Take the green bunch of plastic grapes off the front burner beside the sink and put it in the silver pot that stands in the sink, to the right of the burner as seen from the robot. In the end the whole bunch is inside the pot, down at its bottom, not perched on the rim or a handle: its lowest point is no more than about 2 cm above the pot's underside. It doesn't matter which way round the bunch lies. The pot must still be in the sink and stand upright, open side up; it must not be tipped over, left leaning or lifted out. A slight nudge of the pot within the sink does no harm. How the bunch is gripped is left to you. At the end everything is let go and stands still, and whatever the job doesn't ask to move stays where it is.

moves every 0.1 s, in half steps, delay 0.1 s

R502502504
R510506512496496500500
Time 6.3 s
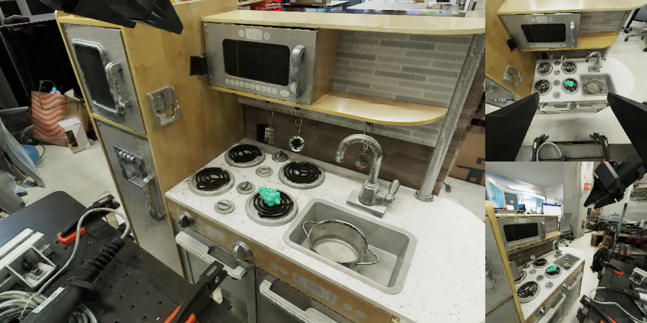C533 R473515350545566560579501439087

R519514527492492500500
R531522541488488498500
R540532553488484500500
R550542562486480500500
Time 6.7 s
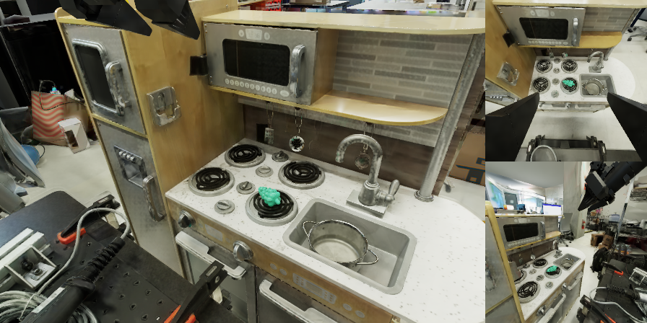C533 R478519356542570558583497444087

R558556568484478500500
R562570574482476499500
R566584574482472499500
R570600572484470500500
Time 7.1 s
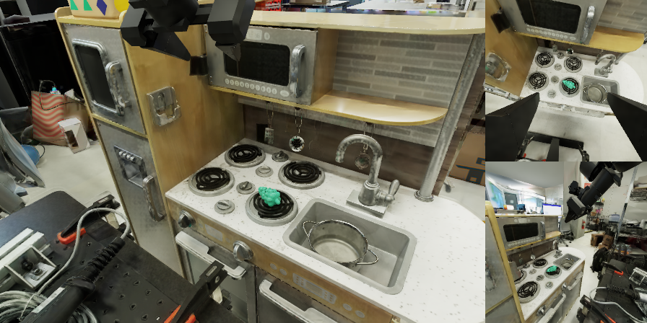C533 R490532370532577556591492459087

R568614568484470500500
R566626562484470502500
R560634556488470502500
R555640546490470502500
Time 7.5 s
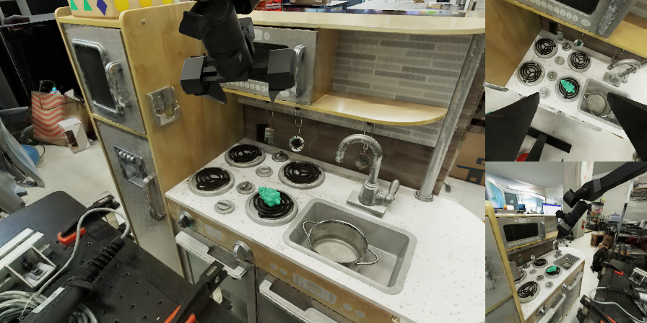C533 R503556382519583553597490480087

R547644535492472502500
R539642525492474504500
R531636517494476504500
R524624511496478502500
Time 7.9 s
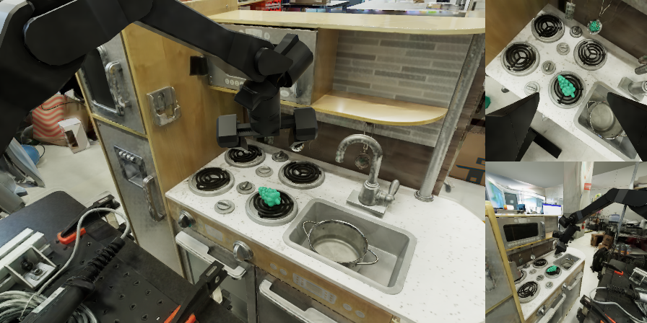C533 R511586388507586550600493499087

R516608506498480502500
R510588502500484502500
R506564500500490502500
R502538498
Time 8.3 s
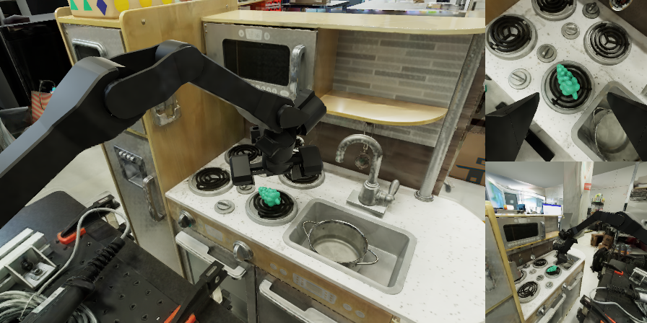C533 R513606389498587550599495512087

R500514500
hold
hold
hold
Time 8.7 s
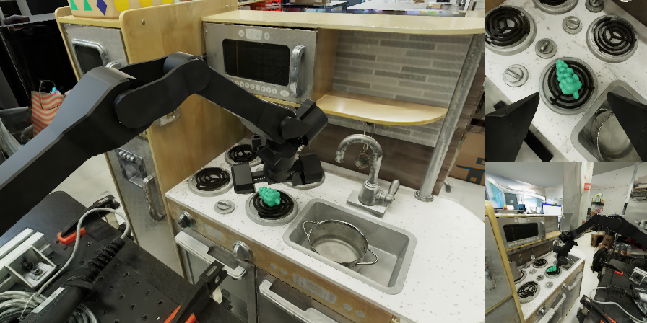C533 R514610388498587550599495513087

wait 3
R502510504500500502477
R502520510500502504477
R500528512500504506491
R498526510500504506510
R500522512
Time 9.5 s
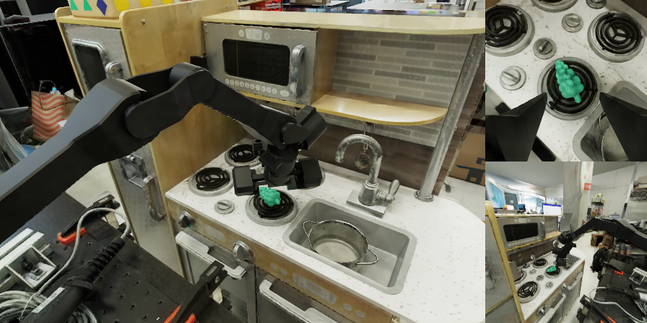C533 R513614390496587550599498512065

R500524514500502502500
R500526516
R500520512
R500520512498500502500
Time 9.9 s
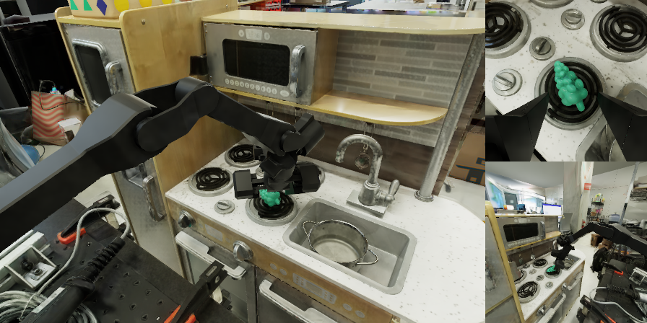C533 R513619393495587550599500510063

R500522514
R500518510
R500516508500498500500
R500516510
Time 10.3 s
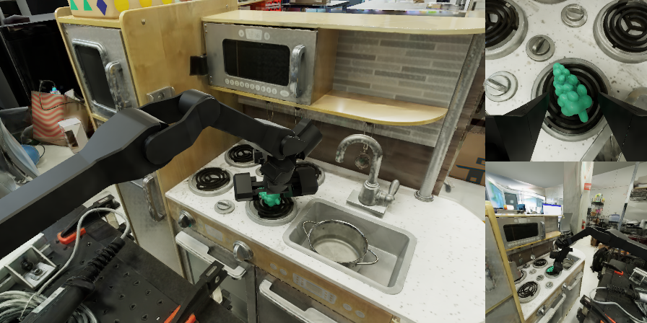C533 R513622395494587549599500511063

R500510506
R500504502
R502502498500500500460
R500500500500500500460
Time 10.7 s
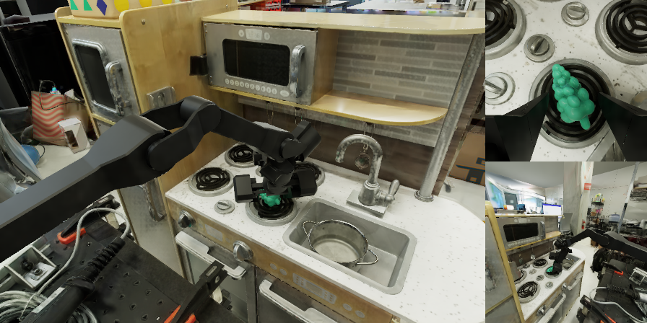C533 R513624396494587549599500511056

R500500500500500500460
R500502500500500500463
R500500500500500500464
R500498500500500500464
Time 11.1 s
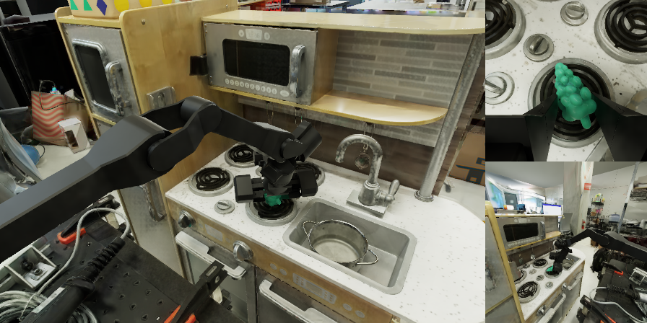C533 R513624396494587549599500511038

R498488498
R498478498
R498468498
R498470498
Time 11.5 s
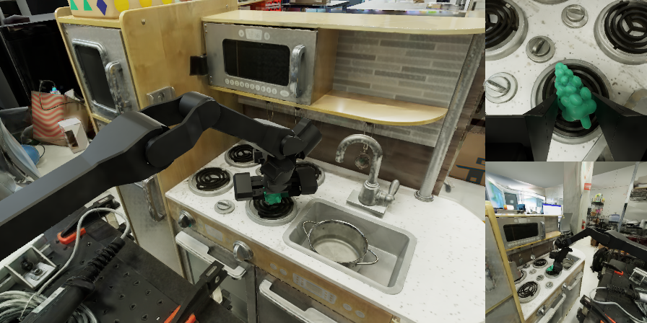C533 R513621396494587549599501511037

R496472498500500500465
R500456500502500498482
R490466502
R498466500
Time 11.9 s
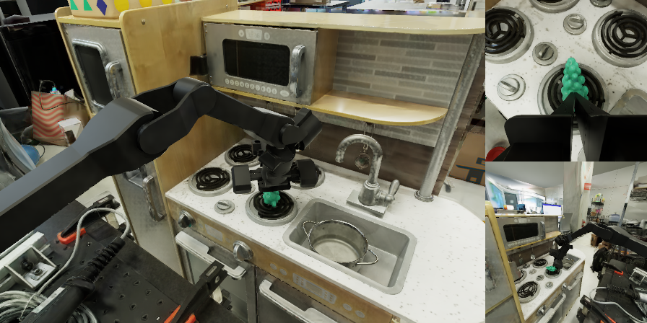C533 R512615395494587549599501511000

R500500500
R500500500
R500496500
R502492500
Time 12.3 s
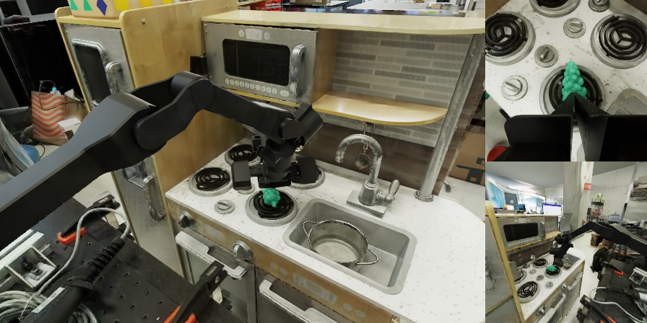C533 R512614395494587549599501511000

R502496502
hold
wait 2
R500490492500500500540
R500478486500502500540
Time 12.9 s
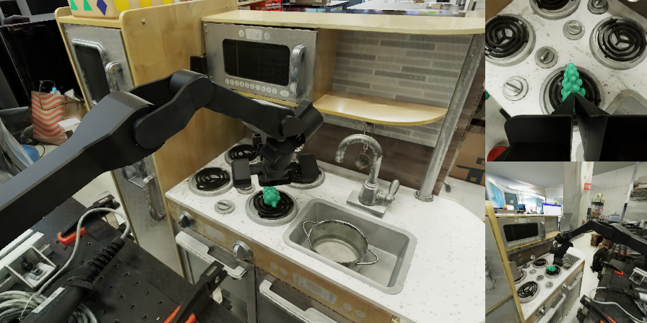C533 R512613395494587549599501511005

R500476484500502500540
R500482490500502500540
R498492496500500500538
R500498500500500500526
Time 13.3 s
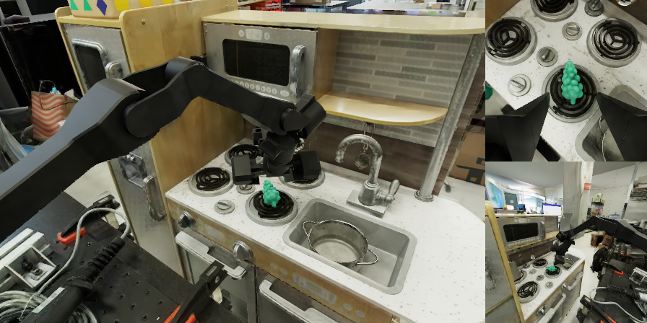C533 R513609392495587549600501510071

R500500500500500500505
hold
hold
hold
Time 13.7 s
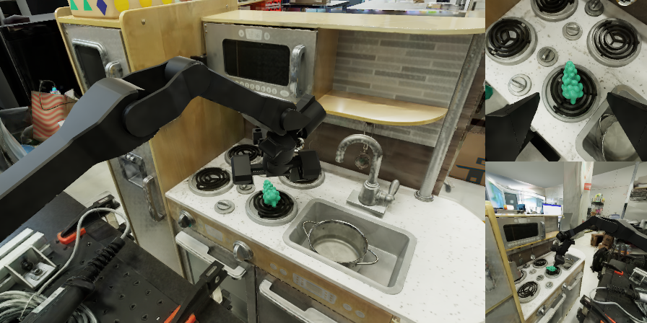C533 R513608392495587549600501510086

hold
R500512500500500498476
R502524504500500496476
R502528506500500498490
R502528504500500498510
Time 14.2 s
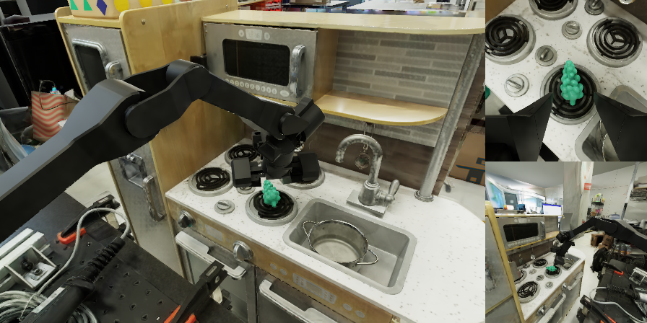C533 R513611393496587549600499510059

R504514502
R502512506
R500516508
R502518508
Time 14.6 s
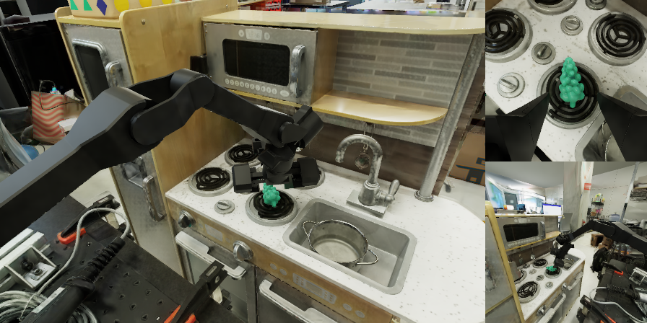C533 R513615393496587549599498510061

R500518508
R502514506500500498500
R502514506
R500510504
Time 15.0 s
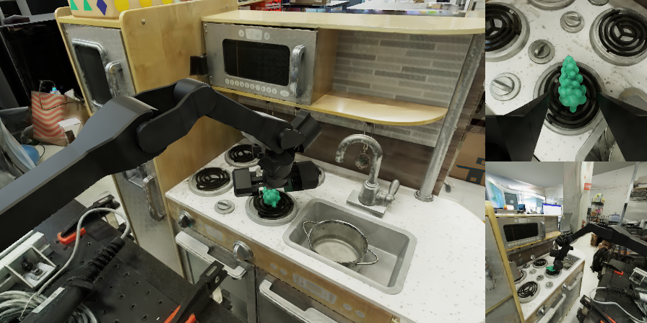C533 R513618395497587549599498510061

R500508504
R502508506
R502508508
R500508506
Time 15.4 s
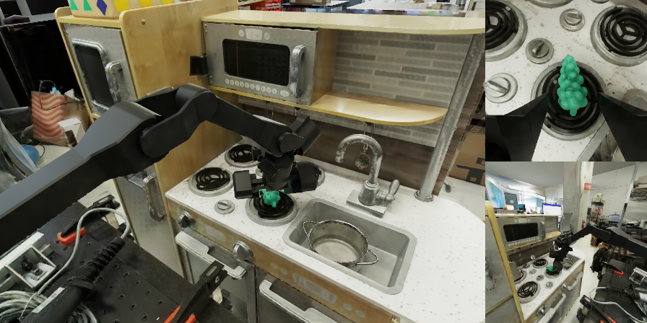C533 R513620395497587549599497510061

R500508504
R500508504
R498508504
R500506506500498498500
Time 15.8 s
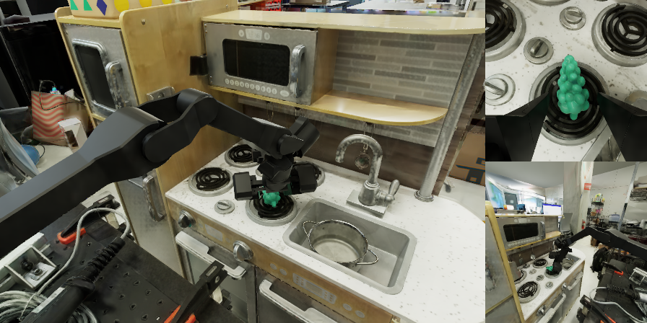C533 R513622396497587549599498510061

R502506506
R502508506
R500506504
R498508504
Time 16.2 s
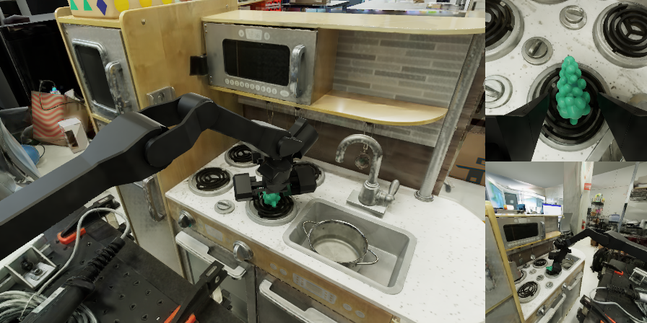C533 R513623397497587549599497511061

R500506504
R502504504
hold
R500500500500500500460
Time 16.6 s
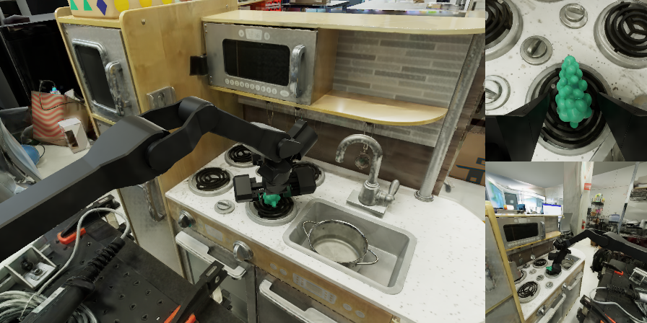C533 R513625398497587549599497511061

R500498500500500500460
R500500500500500500460
R500500500500500500465
R500500500500500500466
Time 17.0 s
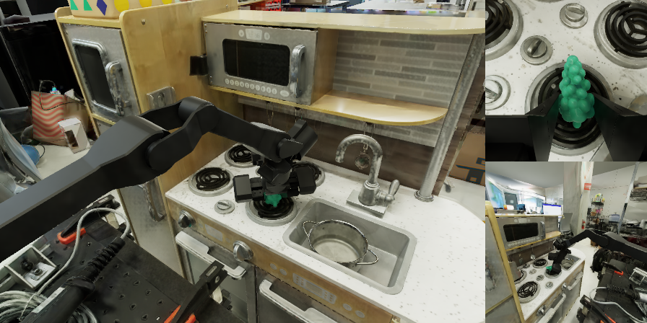C533 R513625398497587549599497511035

R500500500500500500466
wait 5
R498488498
R498476498
R498468498
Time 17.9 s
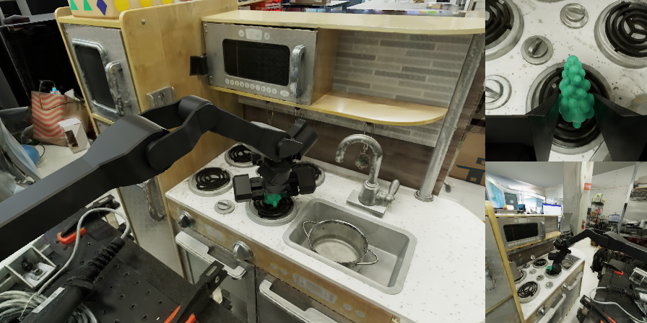C533 R513624398497587549599497511035

R498472498
R498474498
R496472496
R496470496
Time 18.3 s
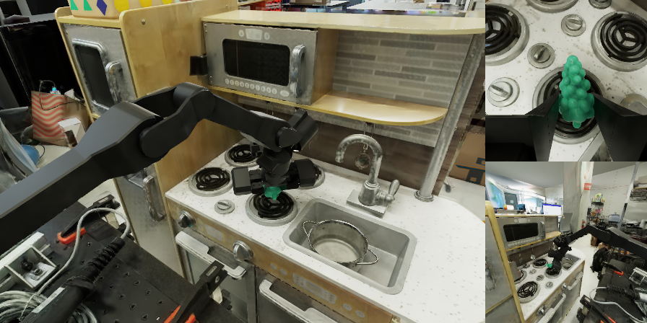C533 R513618397497587549599497511035

R498472498
R498486498
R500494500
hold
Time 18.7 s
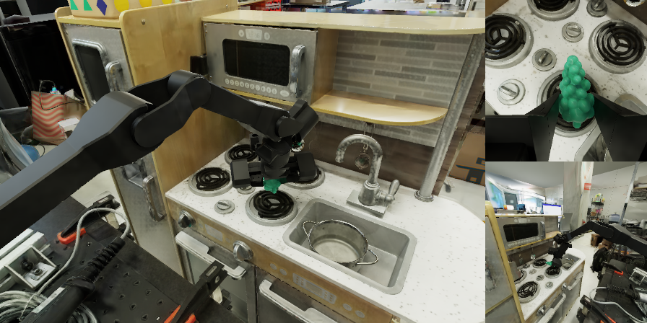C533 R512613397497587549599497511035

hold
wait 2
R506502496500502500490
R520508489498514502490
R541514477496530504490
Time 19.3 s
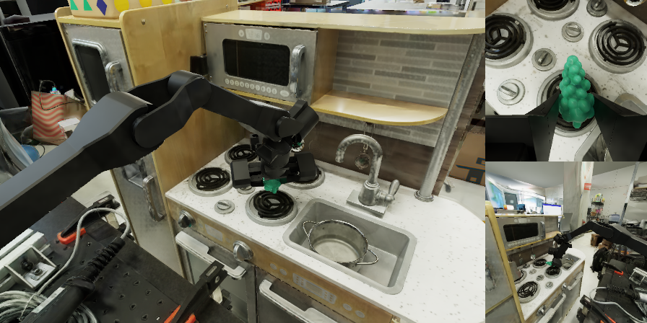C533 R513614397498587549599497510035

R559518466496546504490
R571524454496556504490
R580528442498564504490
R582528438500568504490
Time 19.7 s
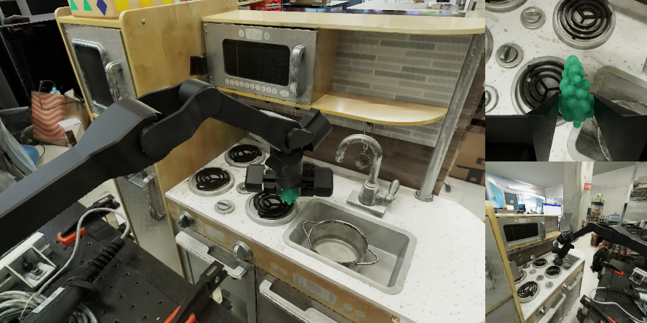C533 R525618389512589544597499477035

R580526432502570502490
R576524432504568502490
R570518438506564500490
R556514446506554498490
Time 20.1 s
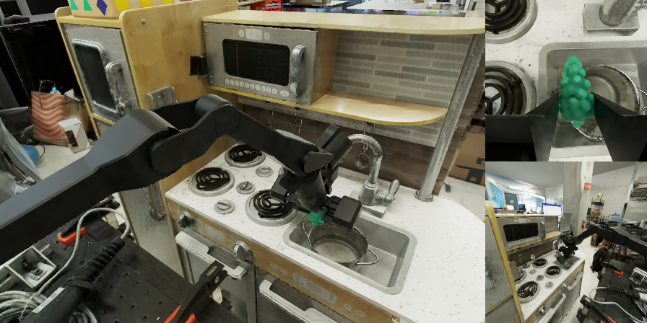C533 R540623375530589534576499435035

R541510455504540498490
R525506473502524498490
R510500488502510500490
hold
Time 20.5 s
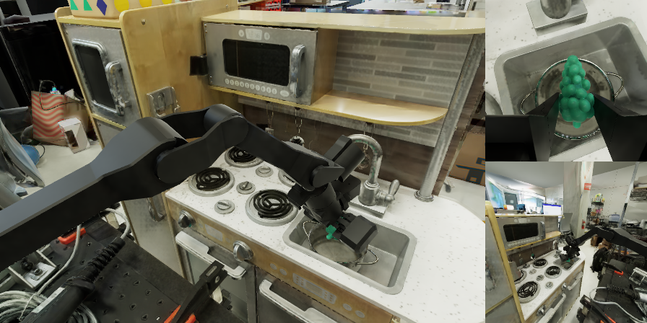C533 R548625368539588527557499418035

hold
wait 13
R502512502
R506522500
R504524500500500498490
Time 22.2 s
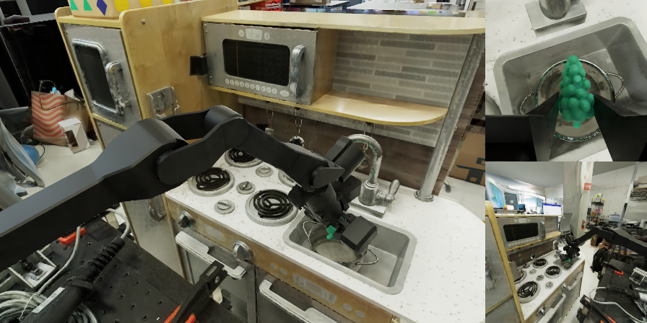C533 R548626368539588527557500418035

R504520500
R504516500
R504516500
R502514500
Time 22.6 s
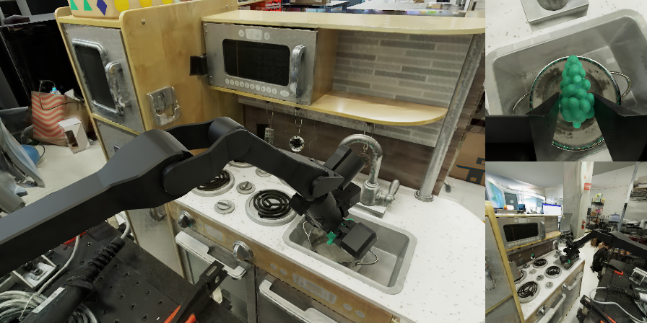C533 R549630368540587528557500418035

R500516498
R502512500
R502510500
R502508500500502498490
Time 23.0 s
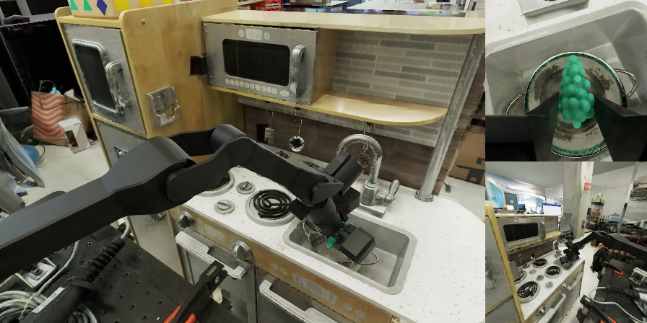C533 R549633368540587527557500418035

R502510500
R502510500
R502508500
R502508500
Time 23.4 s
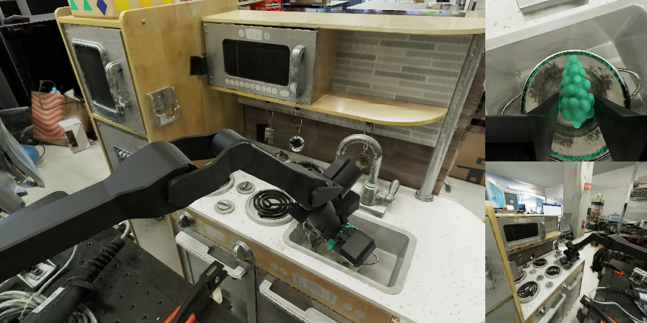C533 R549635368541587528557499418035

R502508500
R500508498
R500508498
R500510498
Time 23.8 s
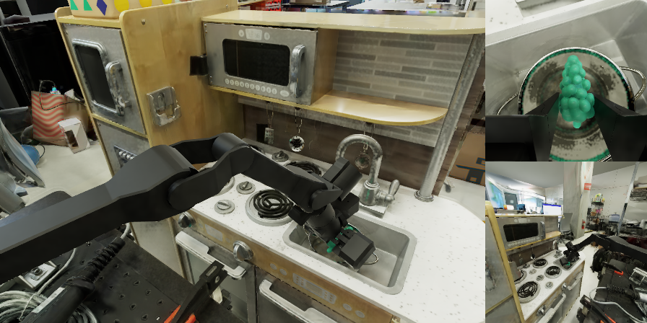C533 R549636368541587528557499418035

R502508500
R502508500
R502506500
hold
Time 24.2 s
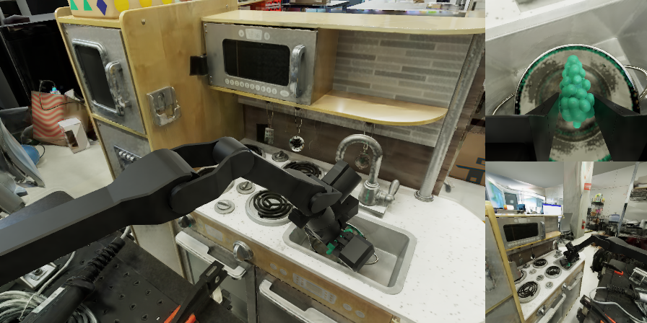C533 R549638368541587528557499418035

hold
hold
hold
R502500500500500500517
R500500500500500500517
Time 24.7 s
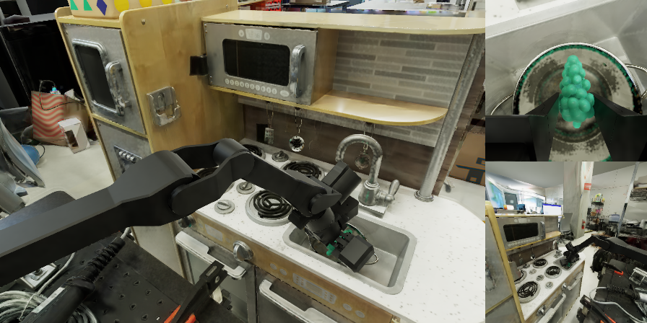C533 R549638368541587528557499418035

R498502500500500500516
hold
hold
hold
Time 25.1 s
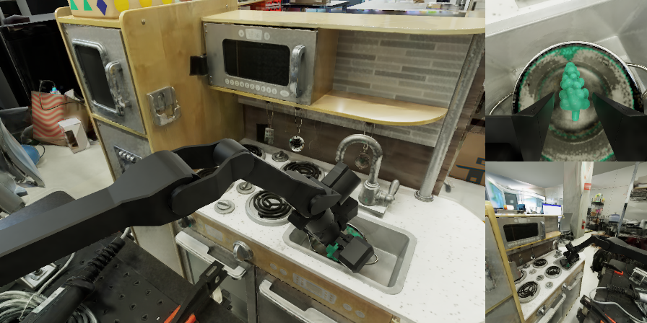C533 R549639368541587527557499418049

hold
hold
R498488496
R494476494
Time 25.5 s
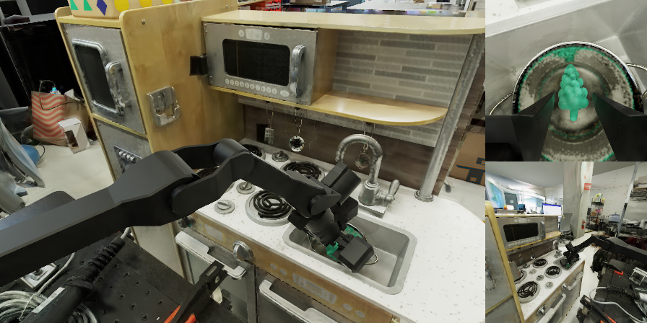C533 R549638368541587527557499418049

R490472494
R490472492
R490474492
R490474494
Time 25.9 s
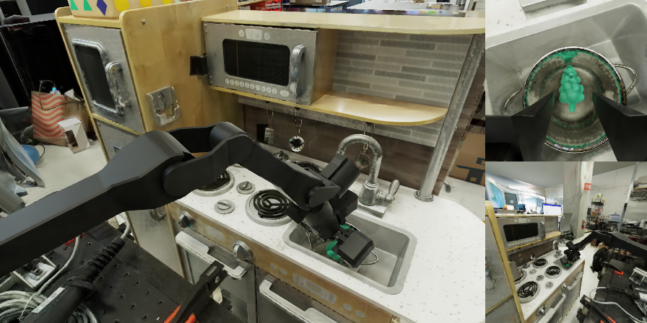C533 R547633366541587528557499418049

R496482498
R494484496502500500520
R492478494502500500520
R488474494500500500508
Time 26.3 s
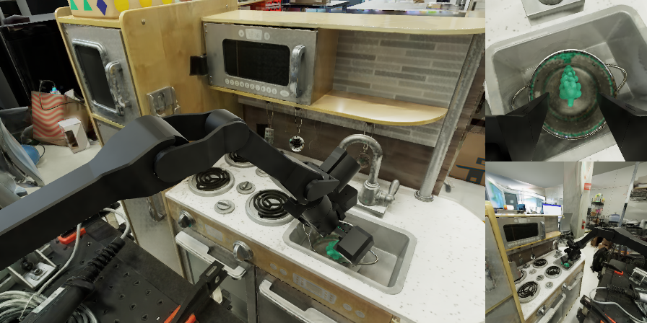C533 R546629365541587528557500418066

R488472496500500500515
R490472494500500500518
R490476492500500500508
R494486496
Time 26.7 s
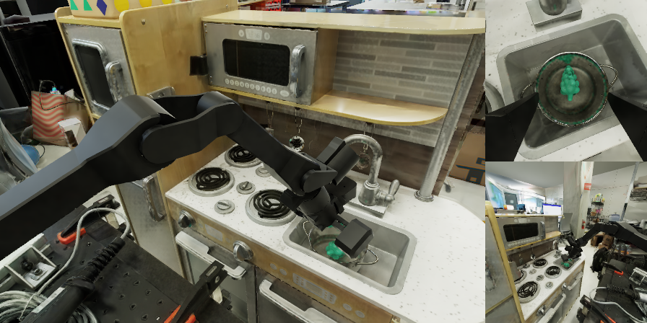C533 R544623364541587528557500418087

R496496500
R498500500
hold
hold
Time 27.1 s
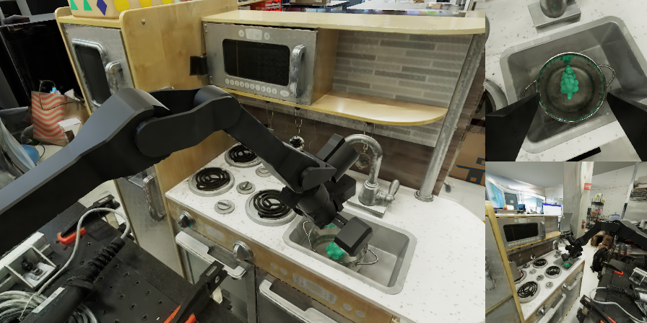C533 R544622364541587528557500418086

hold
hold
hold
hold
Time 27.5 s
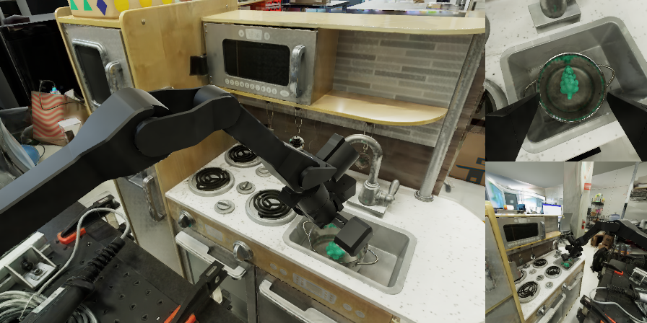C533 R544622364541587528557500418086

hold
hold
hold
hold
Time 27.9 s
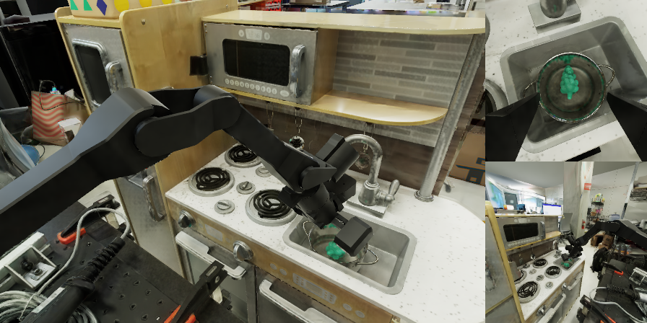C533 R544622364541587528557500418086

hold
hold
hold
